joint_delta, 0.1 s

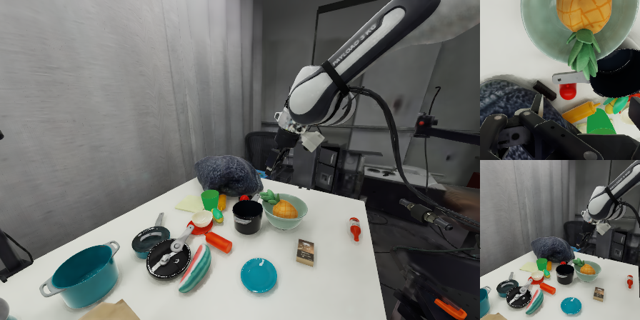R joints -18 15 1 -120 10 153 -23, 631 -186 216, 31 -1 -95, 3 100 -1, 88. Camera 428 357 457, 51 -80 -33, -84 -53 -1

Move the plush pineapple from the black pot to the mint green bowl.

done
